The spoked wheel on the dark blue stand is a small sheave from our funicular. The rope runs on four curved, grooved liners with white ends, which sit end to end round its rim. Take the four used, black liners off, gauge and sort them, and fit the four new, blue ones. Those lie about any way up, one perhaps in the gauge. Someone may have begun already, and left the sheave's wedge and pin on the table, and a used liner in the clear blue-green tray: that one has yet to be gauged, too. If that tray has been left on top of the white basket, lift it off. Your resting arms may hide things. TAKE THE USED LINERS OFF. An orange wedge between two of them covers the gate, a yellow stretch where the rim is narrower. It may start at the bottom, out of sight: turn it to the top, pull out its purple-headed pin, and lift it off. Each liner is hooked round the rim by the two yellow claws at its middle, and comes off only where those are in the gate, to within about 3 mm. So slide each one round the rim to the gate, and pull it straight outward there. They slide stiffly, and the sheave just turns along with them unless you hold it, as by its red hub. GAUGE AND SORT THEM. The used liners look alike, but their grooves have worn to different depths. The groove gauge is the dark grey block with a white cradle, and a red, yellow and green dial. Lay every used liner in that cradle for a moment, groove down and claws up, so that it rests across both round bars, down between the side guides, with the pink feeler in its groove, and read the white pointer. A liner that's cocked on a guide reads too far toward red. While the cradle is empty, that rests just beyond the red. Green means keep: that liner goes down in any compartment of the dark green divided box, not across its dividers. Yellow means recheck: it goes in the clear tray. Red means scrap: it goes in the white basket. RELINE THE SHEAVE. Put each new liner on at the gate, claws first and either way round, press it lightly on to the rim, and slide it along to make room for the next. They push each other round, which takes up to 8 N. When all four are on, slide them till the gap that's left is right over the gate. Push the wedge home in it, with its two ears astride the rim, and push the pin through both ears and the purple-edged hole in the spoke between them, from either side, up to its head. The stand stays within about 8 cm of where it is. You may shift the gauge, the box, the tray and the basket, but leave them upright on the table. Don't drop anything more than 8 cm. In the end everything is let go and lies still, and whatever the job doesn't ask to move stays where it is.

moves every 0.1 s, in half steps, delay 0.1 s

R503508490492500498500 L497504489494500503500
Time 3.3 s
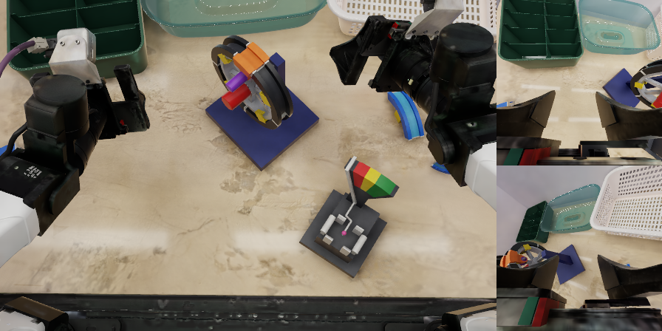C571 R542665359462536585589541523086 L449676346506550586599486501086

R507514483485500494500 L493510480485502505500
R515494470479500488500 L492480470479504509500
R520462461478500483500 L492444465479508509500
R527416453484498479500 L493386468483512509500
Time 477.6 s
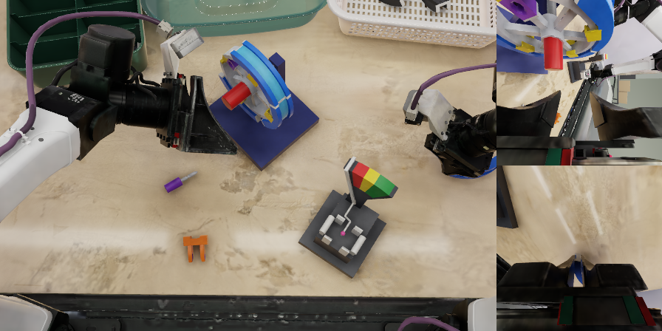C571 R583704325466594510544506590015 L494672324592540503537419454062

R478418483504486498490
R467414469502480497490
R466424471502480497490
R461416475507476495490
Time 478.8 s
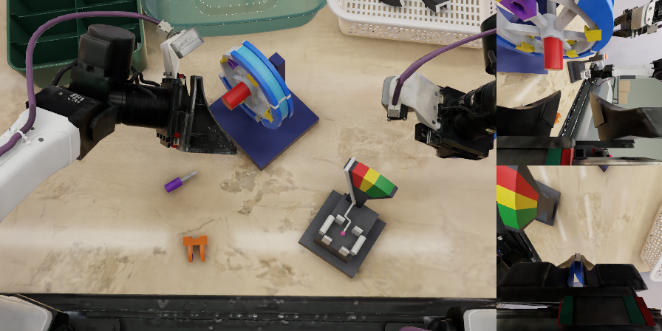C571 R569674321467594509520497598015 L494672324592540503537419454062

R467426474514474492490 L496504491495500501500
R457416475517468491490 L495506488492502502500
R450408475521464491490 L487496474488504505500
R449408473525464493490 L479486460484506507500
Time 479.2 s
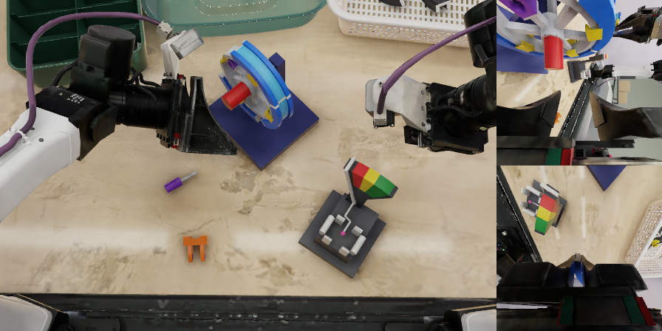C571 R563666319469594510509493599015 L494672324592540503537419454062

R453418473523466492490 L477478452483508506500
R447422472527464493490 L477444440485514505500
R441424470532460493490 L480414431489520503500
R440436460530458492490 L491400428490526501500
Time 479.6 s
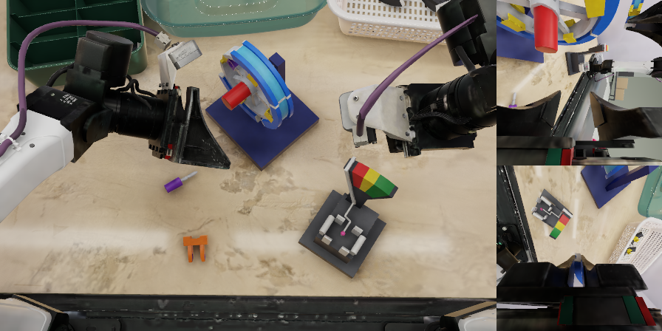C571 R552653317469594514489481598015 L491670317590544497539418458062

R445446455529460494490 L502400420488530500500
R461458459525468493490 L509424424483530502500
R465472457525470493490 L524438422479534504500
R463482453525470493490 L535442423479536504500
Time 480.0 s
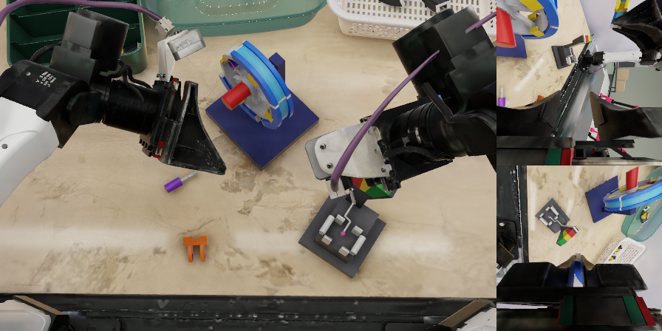C571 R542647310468593517468472591015 L491656310589545488535419452062

R466490455522472494490 L535450435481534505500
R463502453523472497490 L548460440481536505500
R458512457526474499490 L558468443481538505500
R458514464525476501490 L556476451482534503500
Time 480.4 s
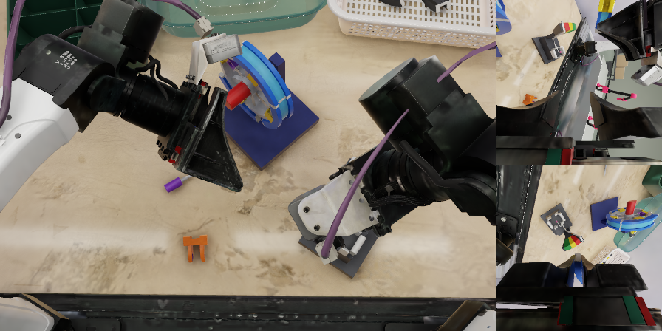C571 R536647301469594517451469581015 L498648303584546472528419449062

R456518465526478503490 L564492461485532503500
R456520468526480508490 L569504473485528503500
R452528463524478507490 L578508481488528500500
R452532459524478507490 L573518486487524502500
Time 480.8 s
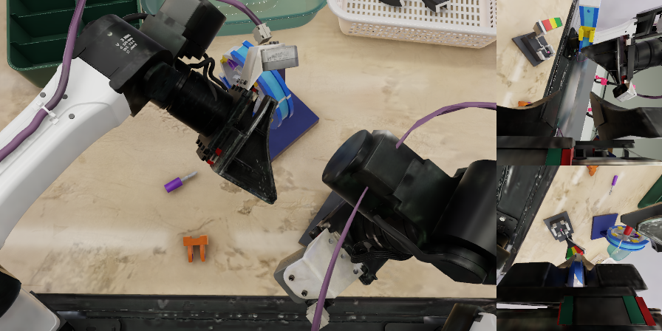C571 R530653291469593518437466570015 L509647299578547458521418447062

R452532459523478509490 L557524489487518502500
R452538456522478510490 L546524492487514502500
R460524473519486511490 L532516493488510500500
R467520477516488512490 L523506492489508498500
